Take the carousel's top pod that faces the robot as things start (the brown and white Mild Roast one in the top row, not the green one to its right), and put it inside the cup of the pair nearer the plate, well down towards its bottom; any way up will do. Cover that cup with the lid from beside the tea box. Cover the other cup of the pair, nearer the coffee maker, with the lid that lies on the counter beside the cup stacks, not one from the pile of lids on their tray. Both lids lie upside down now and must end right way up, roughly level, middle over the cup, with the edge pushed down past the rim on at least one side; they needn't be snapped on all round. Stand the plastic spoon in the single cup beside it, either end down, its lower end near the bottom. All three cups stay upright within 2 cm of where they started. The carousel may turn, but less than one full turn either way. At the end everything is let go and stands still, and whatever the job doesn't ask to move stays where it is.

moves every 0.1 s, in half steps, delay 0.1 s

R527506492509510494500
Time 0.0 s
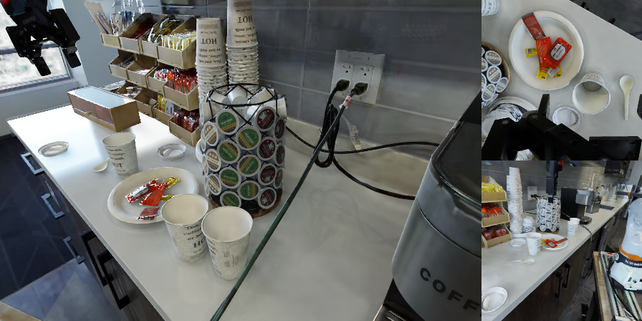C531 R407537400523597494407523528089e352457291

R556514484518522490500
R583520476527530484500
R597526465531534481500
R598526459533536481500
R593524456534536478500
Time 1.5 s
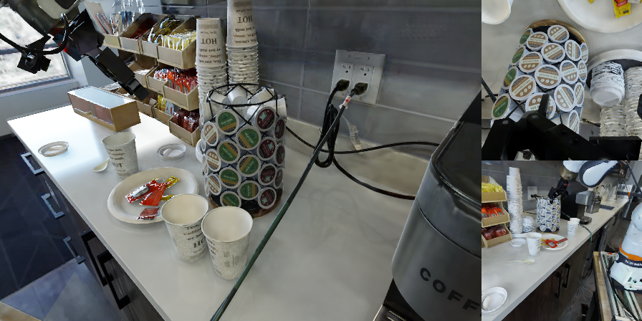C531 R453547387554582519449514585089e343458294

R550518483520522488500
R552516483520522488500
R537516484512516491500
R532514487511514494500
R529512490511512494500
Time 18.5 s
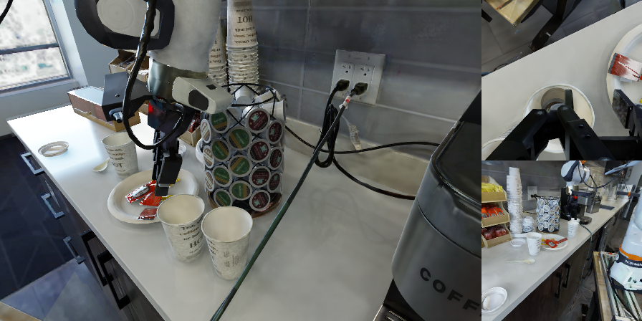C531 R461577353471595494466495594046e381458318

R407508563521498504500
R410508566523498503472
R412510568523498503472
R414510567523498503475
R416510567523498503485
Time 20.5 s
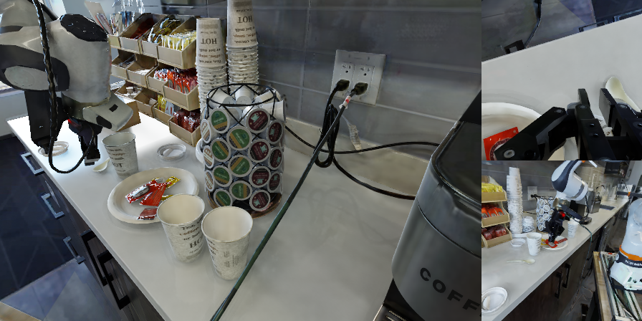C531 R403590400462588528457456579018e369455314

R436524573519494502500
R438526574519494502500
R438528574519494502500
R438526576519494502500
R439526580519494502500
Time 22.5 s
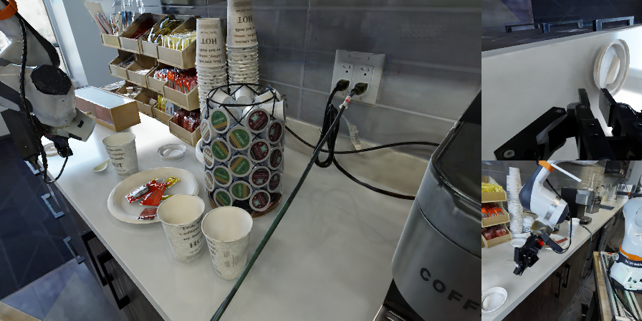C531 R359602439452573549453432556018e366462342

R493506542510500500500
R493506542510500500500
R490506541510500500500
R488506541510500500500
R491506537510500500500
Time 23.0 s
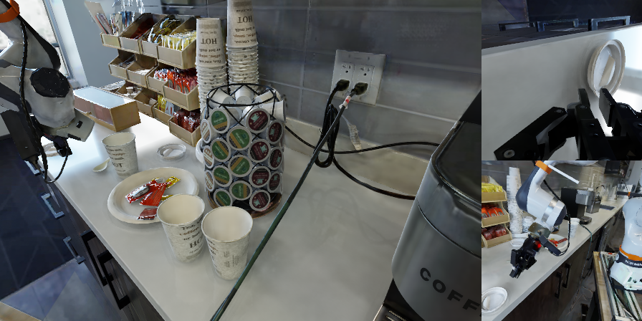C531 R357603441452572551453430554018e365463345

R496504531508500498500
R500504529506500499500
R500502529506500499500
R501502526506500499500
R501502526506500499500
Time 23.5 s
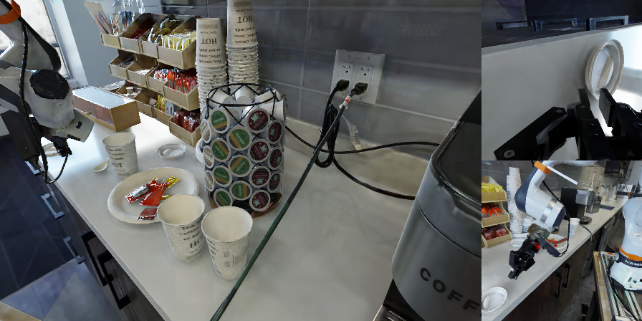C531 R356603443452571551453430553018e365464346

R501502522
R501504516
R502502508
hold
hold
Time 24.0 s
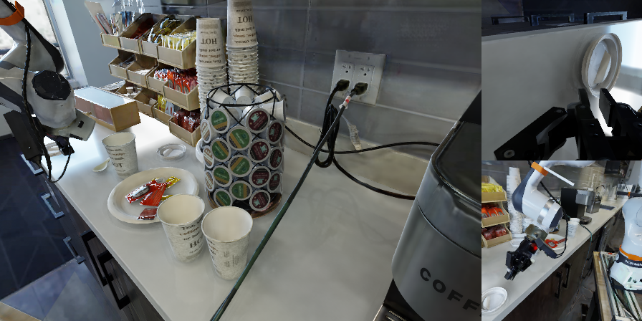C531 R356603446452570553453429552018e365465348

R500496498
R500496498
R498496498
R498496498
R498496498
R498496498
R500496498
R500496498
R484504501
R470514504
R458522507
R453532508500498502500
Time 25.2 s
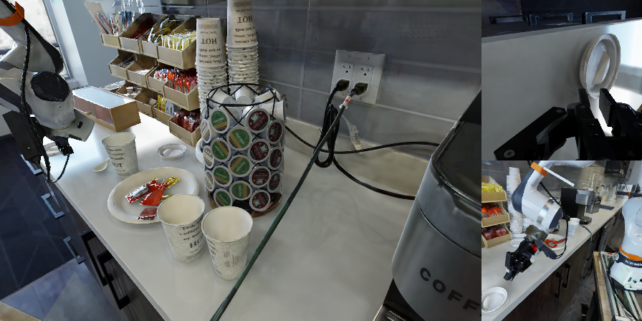C531 R355603446452569554453428551018e364465348

R465530507
R481526508
R488524513
R490524519
R486526521
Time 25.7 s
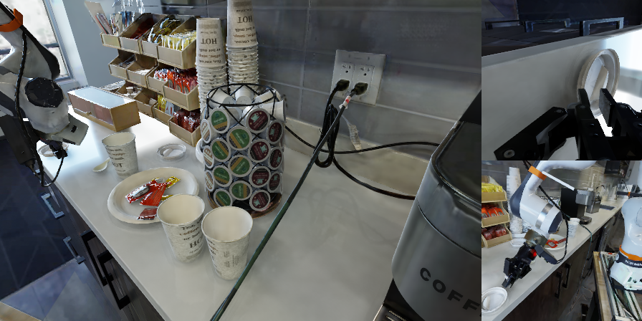C531 R349606447451569554454427551018e363467351

R482528522
R485530517
R489530515
R492530510
R496528509
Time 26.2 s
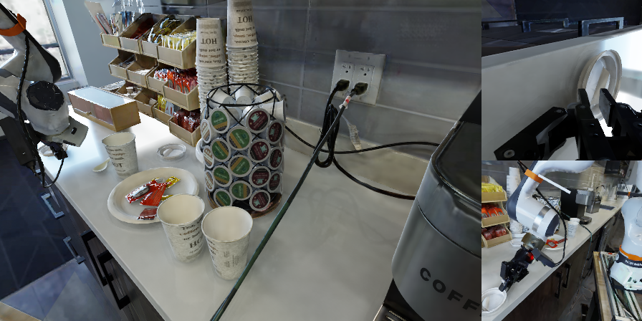C531 R347608450451568554454427551018e362469354

R495526507
R495526507
R495522505
R495518505
R495516505498500498482
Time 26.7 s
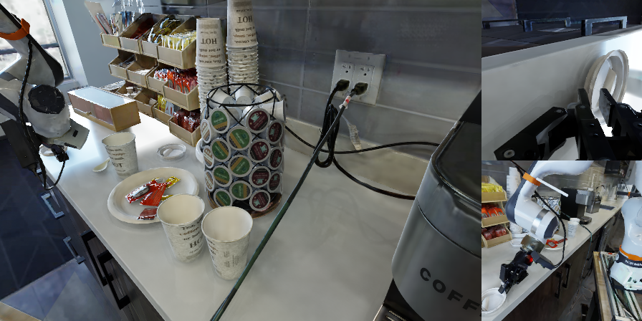C531 R347611450451569554454427551018e362470356

R495514505498500498482
R495512503498500498485
R495512503498500498495
R498512502498500498495
R502510502498500498495
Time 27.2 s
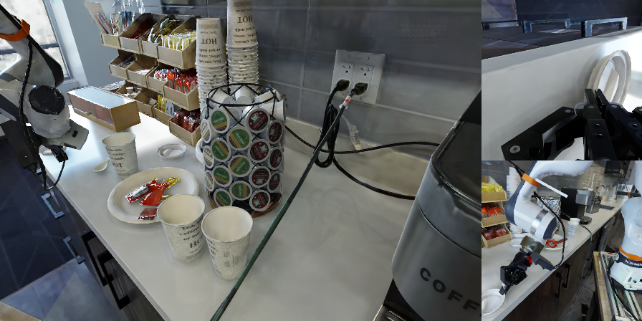C531 R346611451450568553454427550005e362470356

R504510499
R505510497
R505508497
R505508495
R509486492
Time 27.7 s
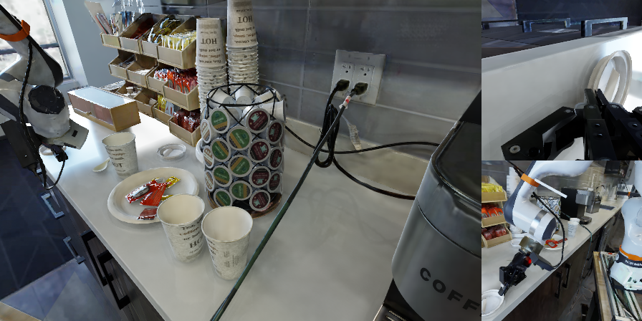C531 R346611451451569553453427551005e362471357

R514464487
R515448485497500495496
R512430481494498491496
R504424481490494480496
R496424480486492470496
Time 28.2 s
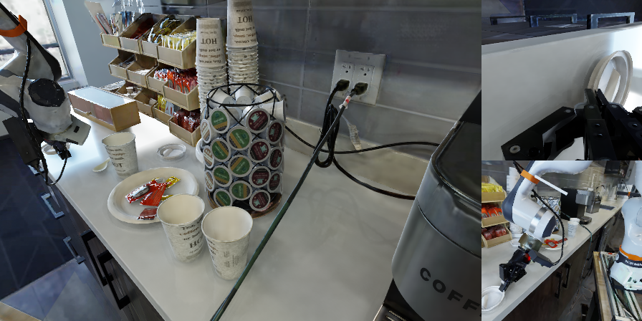C531 R350610451455573551450431553005e362469355

R490428480482490463496
R483432477479490459496
R484440475479490457496
R488448472480492463496
R493458469484494473496
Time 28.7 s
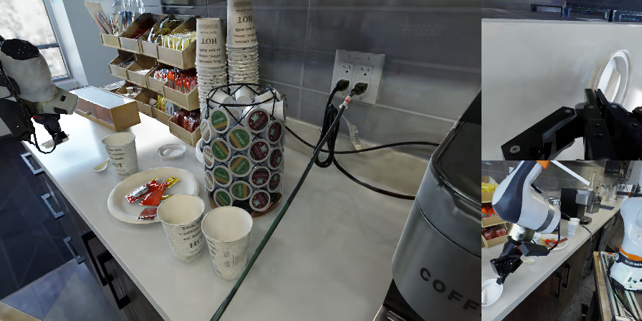C531 R350601453475589538429457556005e358465349

R501460465482496471496
R507462464482496473496
R506466462482498475496
R503464456480496472496
R505462454475496467496
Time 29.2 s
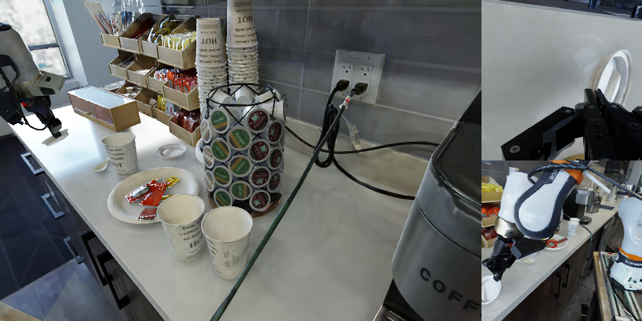C531 R350597453491595531421474556005e355464345

R509460455471496461496
R513454463471496457496
R520452469470498455496
R525452472472498453496
R532454477471498451496
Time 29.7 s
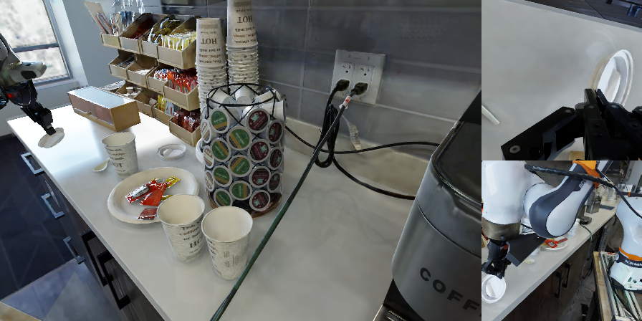C531 R350592450516597516415506552005e352463343

R536458478473498448496
R541462483472498447496
R544466487474496446496
R547468488474496444496
R549468490474496444496
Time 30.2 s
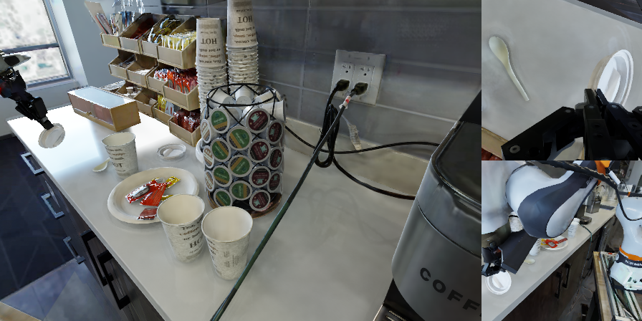C531 R352588447540592504417534544005e347465345

R551468489476498444496
R551468491476498444496
R553472491475496442496
R553474491477496441496
R551476491477496441496
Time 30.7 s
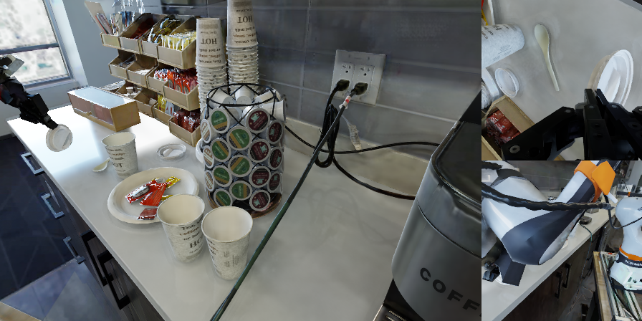C531 R358587446565576494429563532005e339471352

R550476494477494441496e449552539
R548476494475494442496e449558539
R544476495475494442496
R538474496478494445496
R532472497479494449496
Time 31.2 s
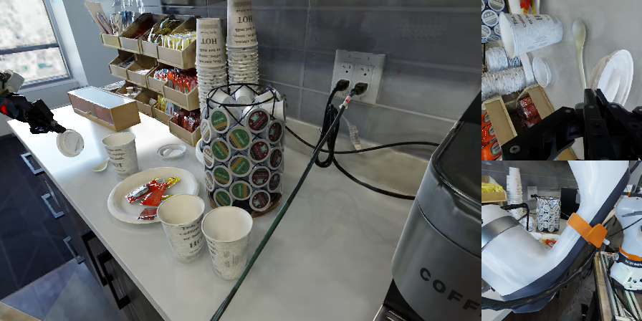C531 R364590444585551489451585518005e329481359

R526468499482496455496
R522464499485496456496
R523460501485496456496
R523460501485496458496
R516456501489498468496
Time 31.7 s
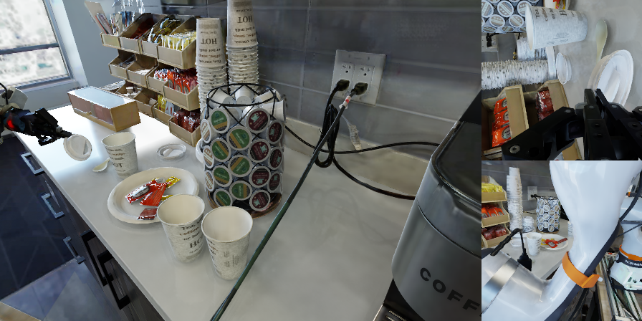C531 R368594443595530489471595505005e322492364

R513452501495500477496
R509446504498502482496
R507444503499502488496
R509444502499502488496
R510444500501502487496
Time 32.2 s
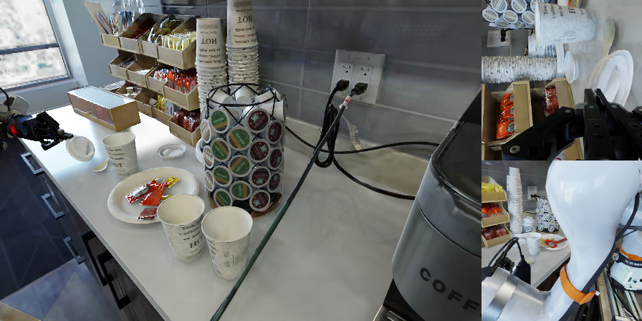C531 R368594444597522489478598501005e320496366

R508454498500502490496
R504468497
R499482496
R499492496
R501496496
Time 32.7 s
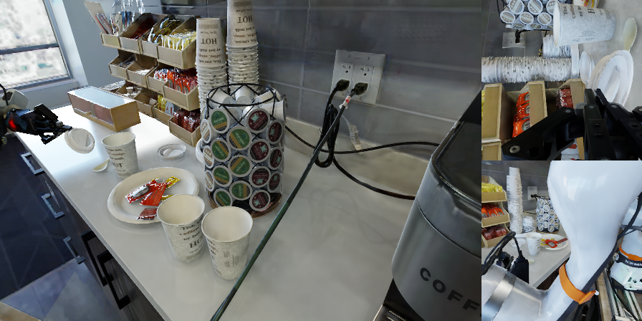C531 R369588444598517488484599502005e319496365

hold
R502500498
R503502495
R503502495
R503504495
R503504495
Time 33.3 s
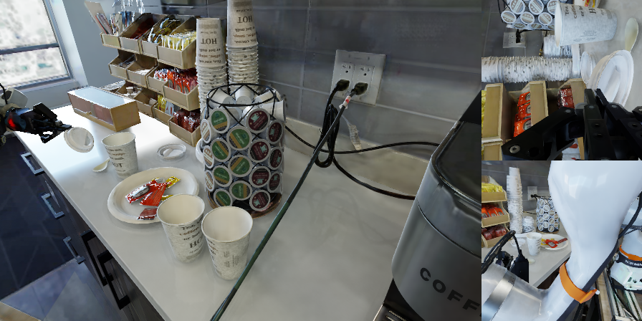C531 R369587444598517488483599502005e319496365

R502504498
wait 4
R498514502
R498524502
R499534504
R499542506
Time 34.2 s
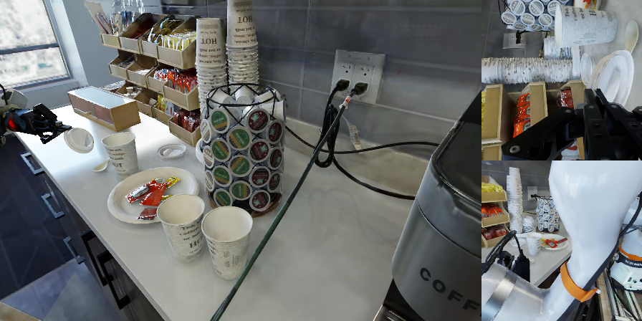C531 R369588443598517488483599501005e319496365

R500548508
R502554508
R500546508
R500536510
R498528511506502501518
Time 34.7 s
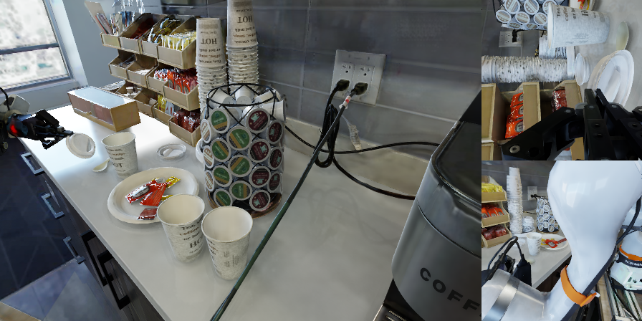C531 R370592443598516489483599499005e319497366

R497524513507502503518
R497522513507502503517
R496520511504502501507
R497516507
R496512503
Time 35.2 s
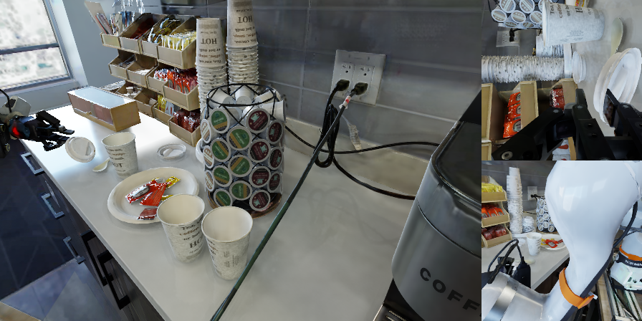C531 R370594444598517490483598502023e318499366

R496506501
hold
R498496498
R499494496
R501494496
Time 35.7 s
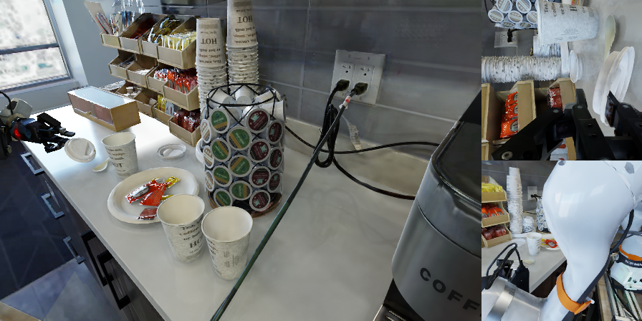C531 R369596445598518489482598502023e318501367

R487512497501500514500
R471530498501500526500
R462542502503500542500
R458542503504498550500
R458530503505498554500
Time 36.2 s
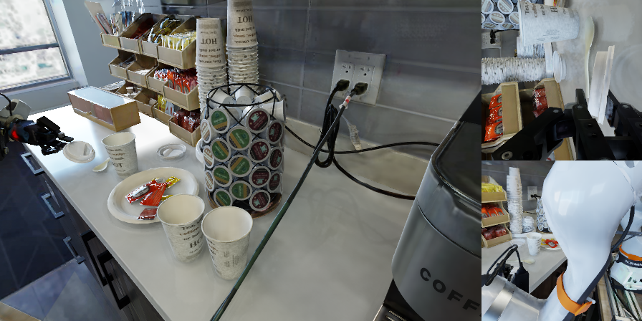C531 R365602445595529489471596504023e319499367

R460518496504498558500
R459500488502498559500
R460486484502496559500
R473474479502496559500
R484468475502494559500
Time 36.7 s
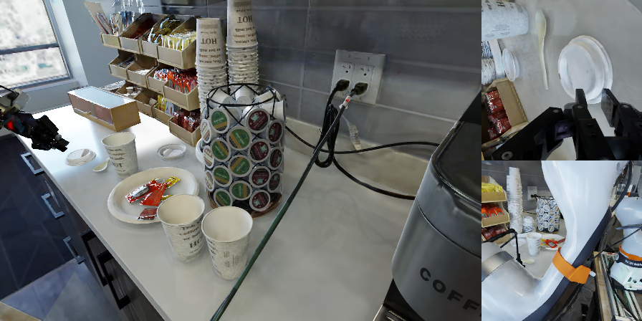C531 R357605449580559491441580510023e328489365

R504468469501494561500
R515470464501494561500
R525478462502494559540
R529486461502494559540
R528496459504492558540
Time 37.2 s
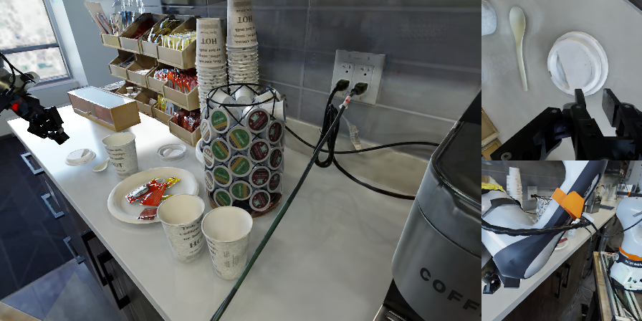C531 R358601450554584494417554513030e342475359

R528502459504492558540
R527504462505492554540
R523502463504492546536
R517500466504492538527
R506500468503492526518
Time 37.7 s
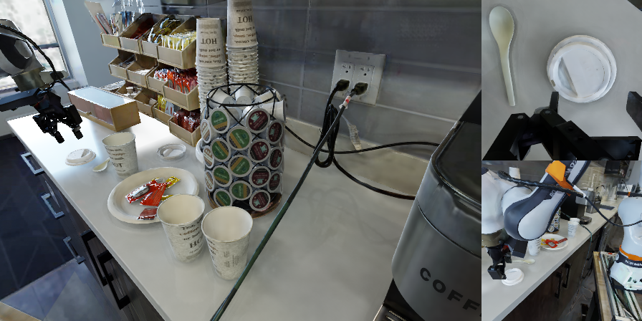C531 R365601448523597497404523514076e354469353

R502500471503492524508
R501502473503492524500
R505502474503492526500
R513502475503492526500
R511502475502492520500
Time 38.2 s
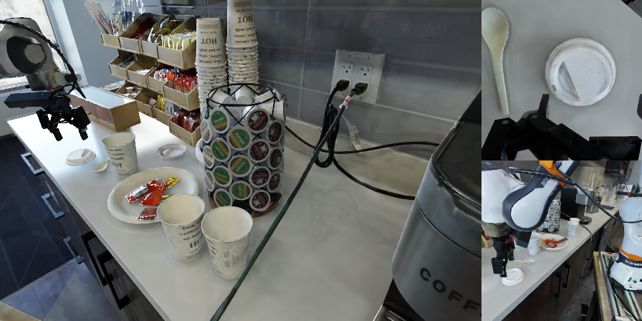C531 R367601447507600499401507514089e358467352

R505500476502492512500
R497500478503494505500
R491500477503494504500
R489500478500494502500
R493500477500494502500
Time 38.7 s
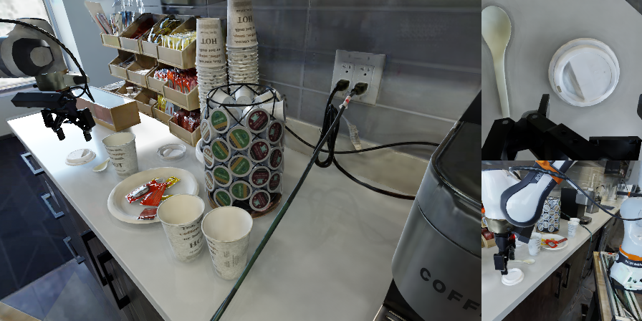C531 R368602447500600500401500514089e360467351

R496498480
R499498486
R500498492
hold
hold
